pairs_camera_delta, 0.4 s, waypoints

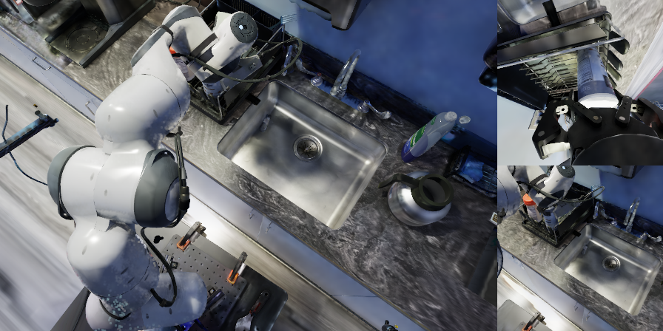R -130 -336 1010, -35 -9 93, -75 62 -23, 87. Camera 1240, 0 -36 -93

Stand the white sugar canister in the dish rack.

position x=+13 y=+5 z=-36 rotation rx=+0.0 ry=-0.3 rz=-0.4 grip=+1
